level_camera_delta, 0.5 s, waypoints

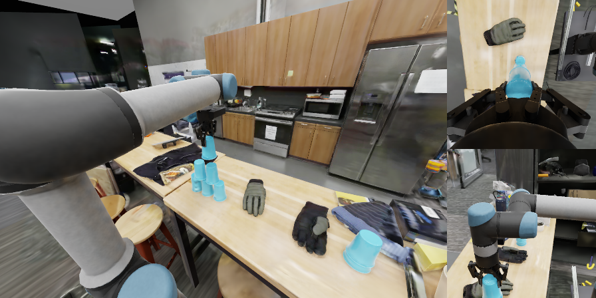R -88 277 651, 0 100 0, -51 0 -86, 51. Camera 607, -2 44 90, 100 5 0

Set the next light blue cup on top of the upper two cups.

R471551518500500500460
